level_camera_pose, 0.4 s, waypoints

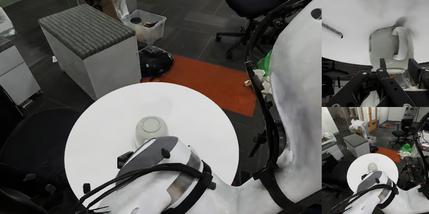R -38 504 305, 7 64 77, -100 0 8, 40. Camera 610, -1 72 69, 100 2 0
R490626326507564577400500508040

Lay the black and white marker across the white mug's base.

R507623330494585552401501488040
